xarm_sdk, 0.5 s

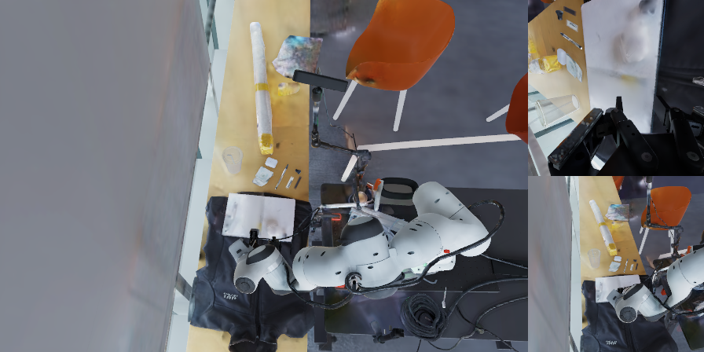R 608 -23 71, -2 -72 -70, 1 70 -72, 45. Camera 528 464 1590, 4 -45 -89, -100 -9 0
arm.set_servo_cartesian([608.4, -22.9, 71.2, -134.2, -0.4, 178.9])
arm.set_gripper_position(441)

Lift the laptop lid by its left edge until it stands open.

arm.set_servo_cartesian([608.0, -39.8, 37.8, -134.2, -0.2, 178.9])
